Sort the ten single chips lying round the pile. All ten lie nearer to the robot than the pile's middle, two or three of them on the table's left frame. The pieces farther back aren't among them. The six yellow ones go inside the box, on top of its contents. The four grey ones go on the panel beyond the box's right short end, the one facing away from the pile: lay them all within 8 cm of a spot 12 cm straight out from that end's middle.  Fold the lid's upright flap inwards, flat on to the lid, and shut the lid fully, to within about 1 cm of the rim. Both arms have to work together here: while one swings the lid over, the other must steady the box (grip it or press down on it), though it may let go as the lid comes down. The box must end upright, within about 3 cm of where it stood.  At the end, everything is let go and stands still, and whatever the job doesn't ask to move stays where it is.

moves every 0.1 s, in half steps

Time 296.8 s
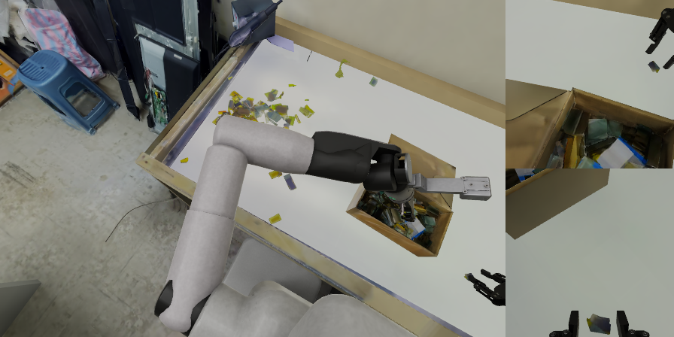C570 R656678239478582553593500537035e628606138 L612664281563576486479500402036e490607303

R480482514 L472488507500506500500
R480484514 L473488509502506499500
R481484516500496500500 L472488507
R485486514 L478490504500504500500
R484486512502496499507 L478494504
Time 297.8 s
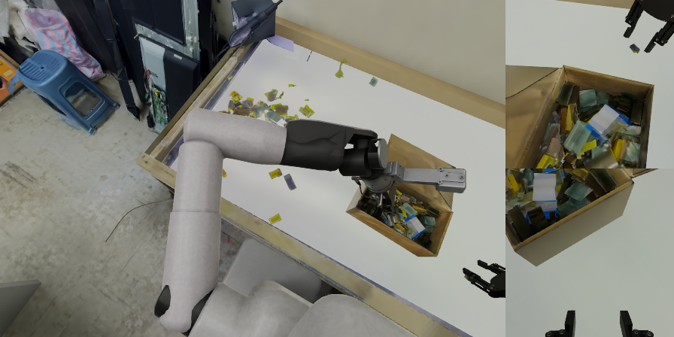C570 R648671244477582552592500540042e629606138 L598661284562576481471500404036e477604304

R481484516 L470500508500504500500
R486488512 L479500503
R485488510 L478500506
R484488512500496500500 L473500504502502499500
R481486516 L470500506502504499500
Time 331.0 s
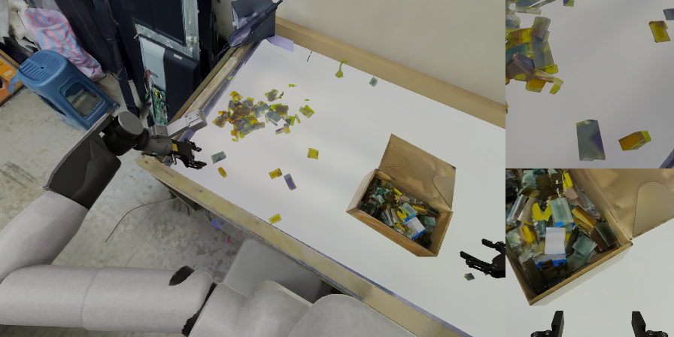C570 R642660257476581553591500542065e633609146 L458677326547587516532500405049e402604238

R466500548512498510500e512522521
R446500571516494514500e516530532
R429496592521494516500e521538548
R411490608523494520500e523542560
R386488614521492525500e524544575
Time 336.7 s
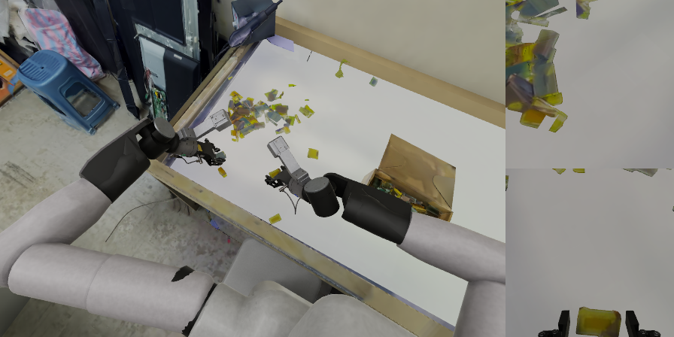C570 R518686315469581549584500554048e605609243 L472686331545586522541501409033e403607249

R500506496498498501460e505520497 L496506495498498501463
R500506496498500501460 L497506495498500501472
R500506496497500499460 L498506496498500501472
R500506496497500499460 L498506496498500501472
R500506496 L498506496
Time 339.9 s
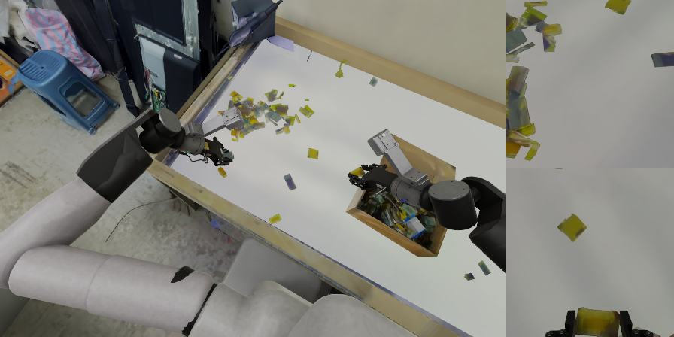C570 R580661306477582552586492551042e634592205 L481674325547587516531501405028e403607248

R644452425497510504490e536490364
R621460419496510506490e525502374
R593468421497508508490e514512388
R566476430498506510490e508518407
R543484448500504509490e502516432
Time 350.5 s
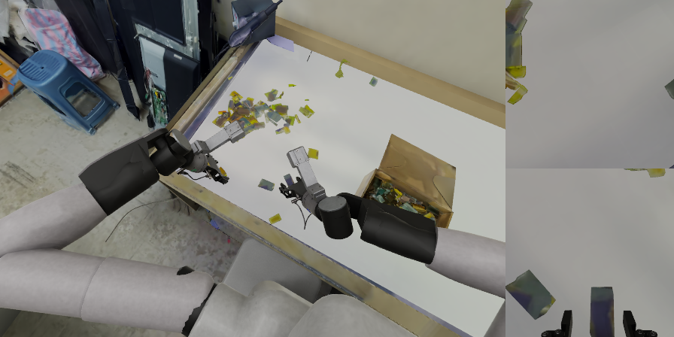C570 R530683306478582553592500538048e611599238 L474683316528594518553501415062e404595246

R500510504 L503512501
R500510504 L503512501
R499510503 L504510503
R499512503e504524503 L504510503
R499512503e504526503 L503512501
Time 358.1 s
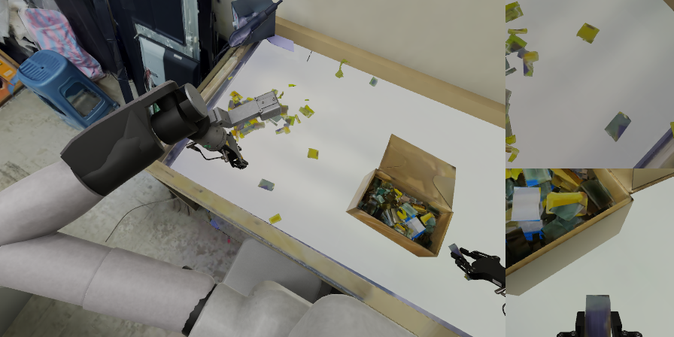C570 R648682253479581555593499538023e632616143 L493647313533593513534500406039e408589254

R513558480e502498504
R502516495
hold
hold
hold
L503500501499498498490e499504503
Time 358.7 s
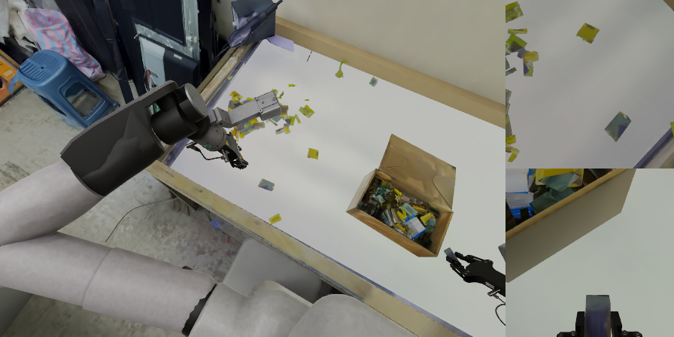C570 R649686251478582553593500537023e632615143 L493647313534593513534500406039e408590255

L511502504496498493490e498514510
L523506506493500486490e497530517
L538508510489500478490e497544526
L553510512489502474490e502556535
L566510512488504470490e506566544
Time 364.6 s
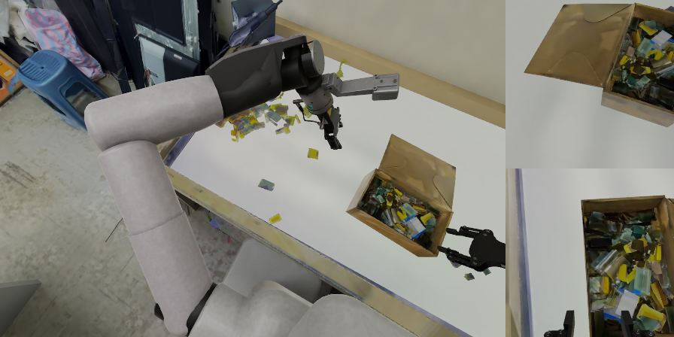C570 R614646260455582535562500579044e638603157 L559643327555583491480503402059e451581294

L386696563494492496500e432602507
L388676535494494501500e437584495
L419618508494496501500e458554492
L466550499e482522495
L494510501
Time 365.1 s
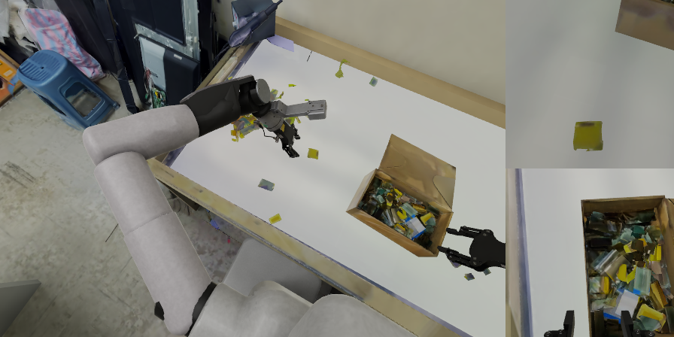C570 R614645260455582535562500579044e638603158 L538677336556582490483500401059e438598294

hold
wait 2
R499502503e500496504
R495506512498494496500e504488518
R485512523496486493500e508476539
R473518536496480491500e509466560
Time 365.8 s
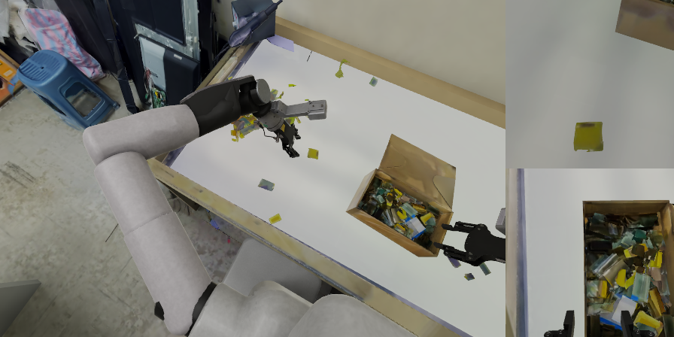C570 R613646262456583533558499582044e639600161 L538677336557582491483500401059e438598294

R459524544495474489500e508460576
R443532552495468489500e505458596
R426540558493464490500e496460611
R411550559494460492500e489466623
R392556557495456494500e478476633
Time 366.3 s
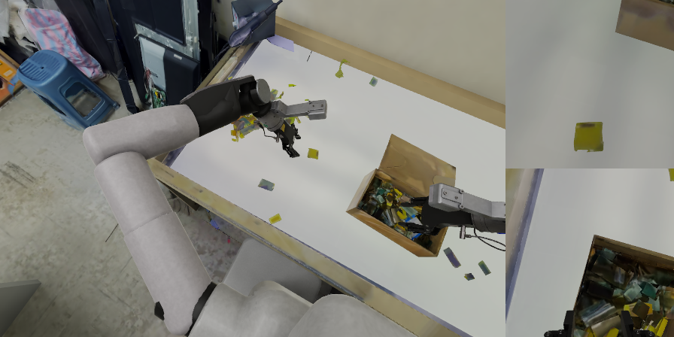C570 R595655277456589515528497596044e638590189 L538677336557582491483500401059e438598294

R374562548495454498500e467488637
R357566539495454503500e456498637
R347568528494454505500e445510634
R341566516495454507500e436518625
R340560500495458509500e432526611
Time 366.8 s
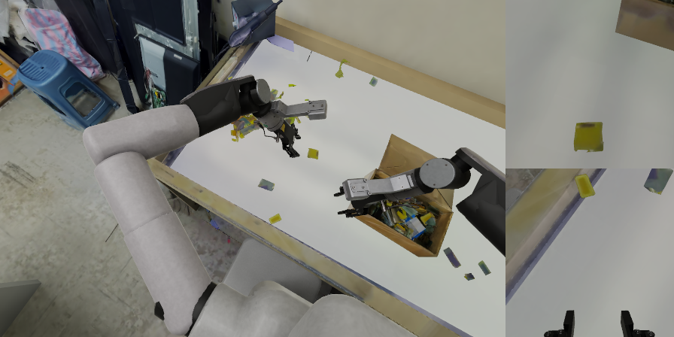C570 R558670286451587494487500599044e626591220 L538677336557582491483500401059e438598294

R349554487496462511500e432528593
R363544480495466513500e437530576
R387534478496474511500e445528560
R413524481497482508500e458522541
R446514486498488505500e472514525
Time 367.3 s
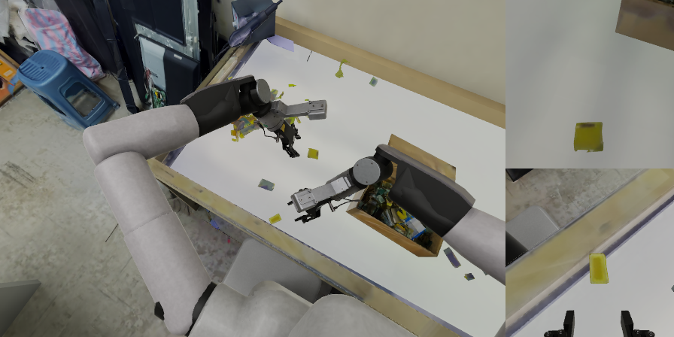C570 R530679281448583479463500593044e612596236 L538677336557582491483500401059e438598294

R478508495e487506511
R494502501
hold
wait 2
R492504497 L511504499500502500506
R486508494 L522508496500502500506
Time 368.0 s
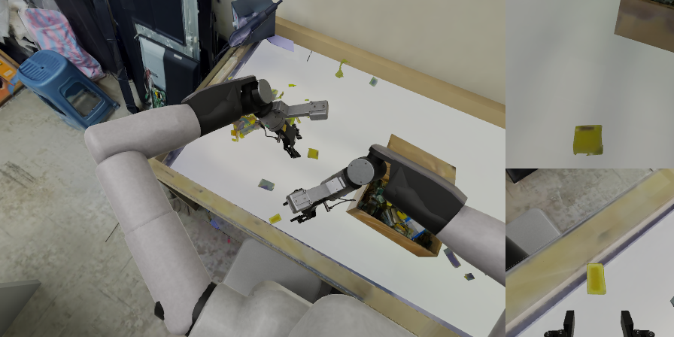C570 R527679281447582479462500593044e611597238 L540677335557582490482500402062e440598295

R484510490 L526512498
R484508490 L521510498
R484508490 L521510498
R484508490 L523510498501500502500
R482508491 L523512498
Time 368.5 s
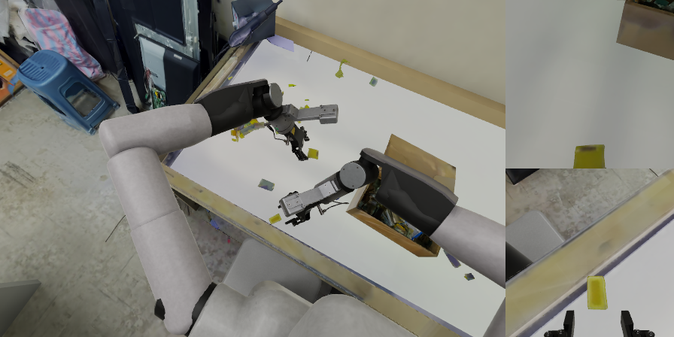C570 R523681280447582479462500593044e609597239 L546679334556582490482501402064e444598297

R484506490498500501500 L521510498
R484506490 L518510500
R486506494 L516508501
R486504494 L516508501500502500500
R488504493 L513508500
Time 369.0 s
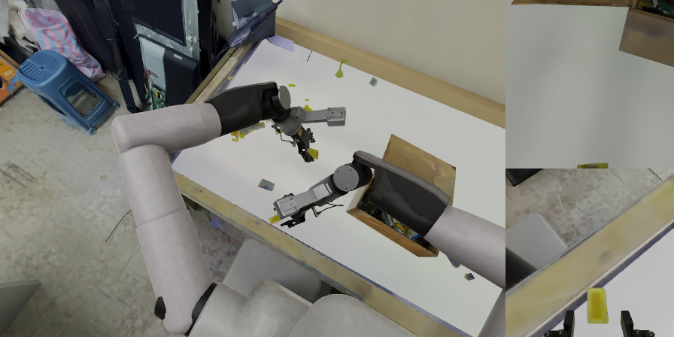C570 R520682278447582478463500593044e608598240 L551681334556582490481501402064e449599299

R488504495 L513508498
R490504494 L512506501
R491502495 L507504501
R494504496 L504506503
R494506496 L503510501
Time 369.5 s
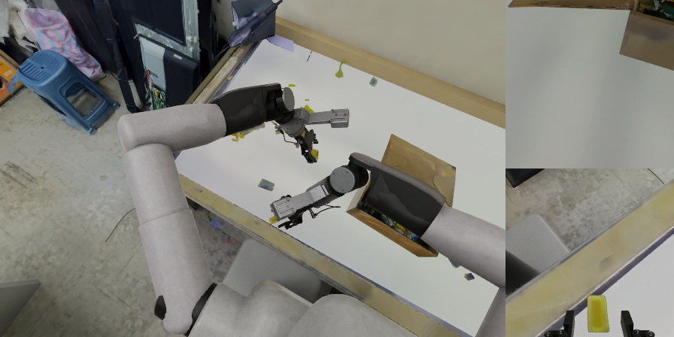C570 R519683277447582478462500593044e608599240 L554682333556582490481501402064e451599300

R496508495e503518501 L503512501
R496510495e504520500 L503510501
R496508495 L501510502
R496508497 L501510502
R497508499 L501510502
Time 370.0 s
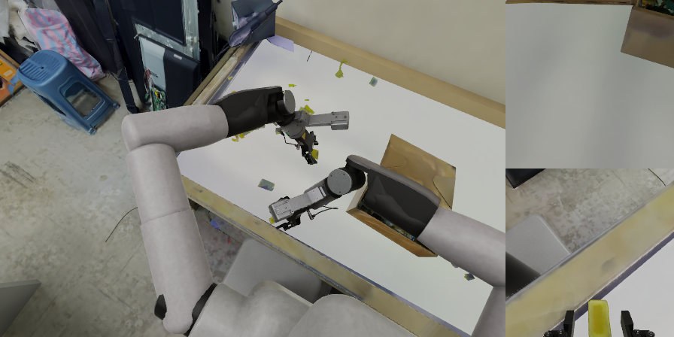C570 R517685277447582478462500593044e608602241 L555685333556582490481501402064e452601301

R497508499 L501508502
R497510499 L501508502
R499512498 L501510502
R499512498 L501512502
R500508500e504518500 L499508503
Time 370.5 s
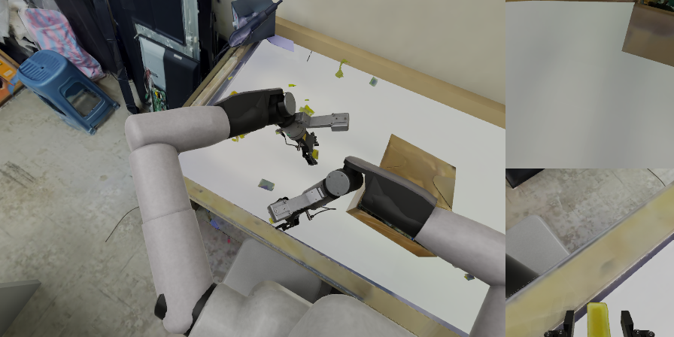C570 R517686277447582478462500593044e608603241 L555686333557582490481501402064e453601301

R502508499e504518500 L496506502
R501508497 L496506502
R504508498498500501460 L496506502501500502460
R504508498500500500460 L496506502501500502460
R504508498499500498470 L494506501499498503460
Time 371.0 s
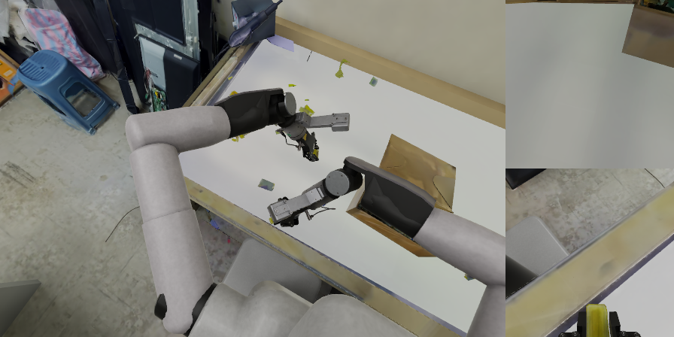C570 R516687277446581478462500593020e608605241 L556686333557582490480501402036e453601301

R504506498499500498481 L494506501499498503465
R504506498499500498481 L494506501501500502465
R504506498499500498481 L494506501501500502465
R504506498 L494506501
R504506498 L494506501
R504506498 L494506501
R504506498 L494506501
R504506498 L494506501
R504506498 L494506501
R504480498 L494482501
R504456498 L494456501
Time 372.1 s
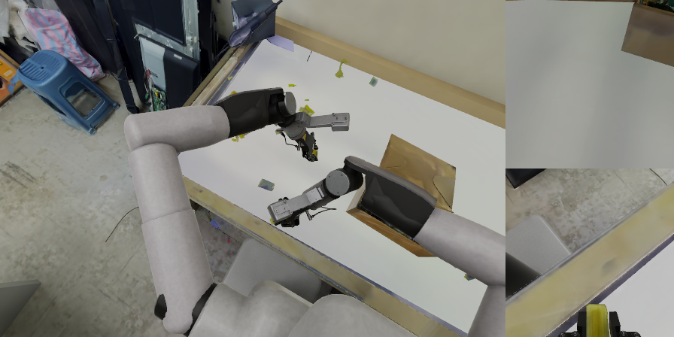C570 R517685276447582477462501593020e610603239 L555685333556582490481501402036e453600301

R539434499501512502490 L512434488500506500490
R580428499500524504490 L528428471499514498490
R601428502500528504490 L537428462501518497490
R598428501502528504490 L535428463502516499490
R598428499502528504490 L533428462502516499490
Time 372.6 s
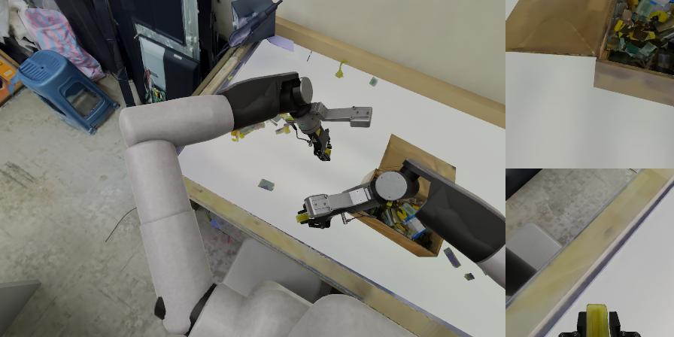C570 R537669275441580488482501598020e625595223 L561668325554582483469500405036e455593300

R598426496502528504490 L534428461502516499490
R599426498502530504490 L533428462500516500490
R598426499502530504490 L535428463500518500490
R598426499503530505490 L535428467502516499490
R597428497503528505490 L534428465502516499490
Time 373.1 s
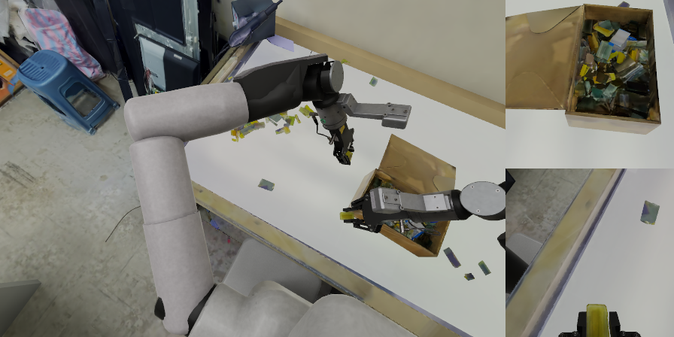C570 R562651274438578504508501600020e636591199 L569651315551582474455500411036e461586299

R598428496502528504490e515480412 L532428464502516499490
R599428498502530504490e507480419 L532428464502516499490
R603426501504530503490 L533428464502516499490
R600426500504530503490 L534428465502516499490
R599428498504530503490 L534430465502516499490
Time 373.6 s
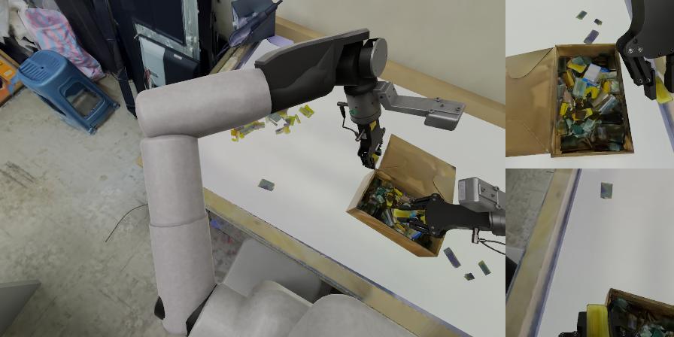C570 R587634273439577520533502594020e638589181 L577633305546582467442500419036e470578297

R599428498504530503490 L535428463502516499490
R599428498504530503490 L535428463502516499490
R599428498505528502490e486468458 L533428464501516497490
R560456500505516502490e487468473 L521456479501508497490e526472481
R522478500504506498490 L509484496e509480487
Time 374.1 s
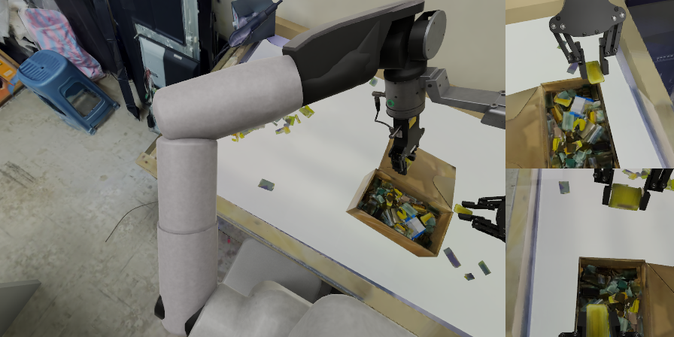C570 R607621273443575534552501585020e637586172 L584619296543582462433501426036e479572293

R497494499 L499500507
hold
hold
R509522505500502500490e504508498
R535582516501510502490e510530493
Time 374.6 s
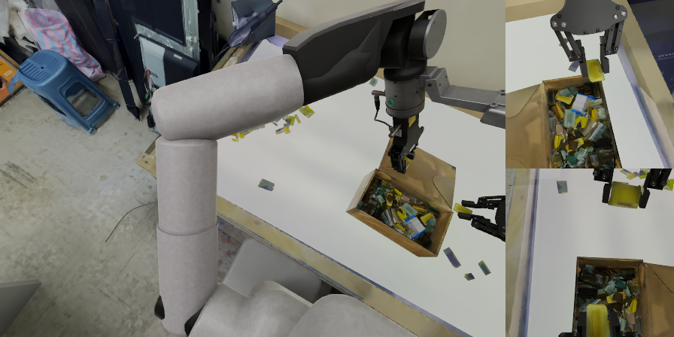C570 R609623274444575536553499585020e637587171 L584619297543582463433501426036e479571293

R561656519501520502490e516556483
R568706502500526504490e515570472
R556714482498526505490e509570464
R537684466496524506490e506558466
R515620468496516506490e501538475
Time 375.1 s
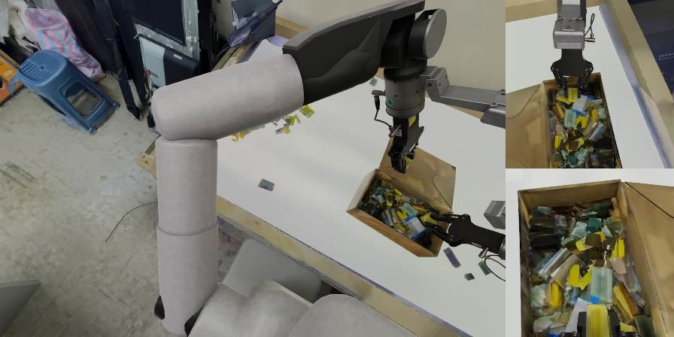C570 R623668274452573548570499572020e640600165 L584619297543582463433501426036e479571293

R502552481497506504490e499516489
R498512496
hold
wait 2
L507524501e508506503
L521588498502504504490e524524513
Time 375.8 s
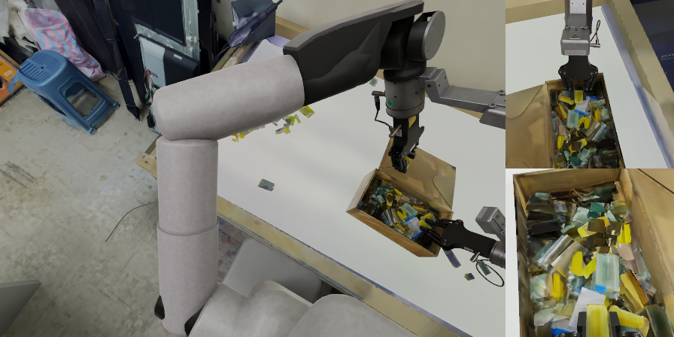C570 R623672272452573548571500571020e640602164 L586622298544582463433502426036e481572293

L533666486503508505490e543548524
L536716465498512505490e553566527
L526720440495512504490e554572525
L514686433493510504490e545566518
L501620444492508502490e529546510
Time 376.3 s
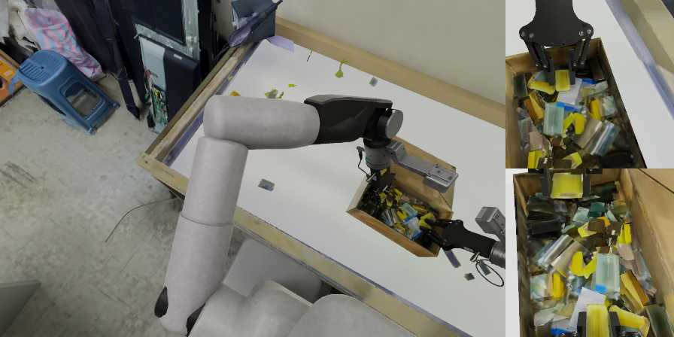C570 R623672272452573548571500571020e640602164 L593668288540582459427501431036e491586298

L498552474e511520504
L498512492
hold
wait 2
R500498500500500500514 L499500498500500500514
R500498500500500500511 L499500498500500500512
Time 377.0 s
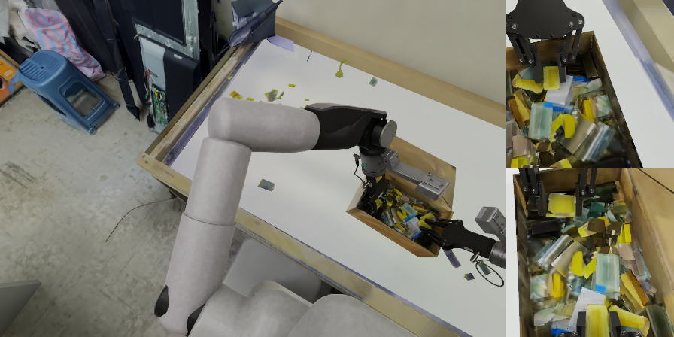C570 R623672272452573548571500571025e640602164 L593672286539582458427500432041e492588298

R500498500500500500508 L500498500500500500509
hold
R500474500e499514489 L500474500
R502450499e497514486 L500450500
R461438512502494499525 L471434527501488497460
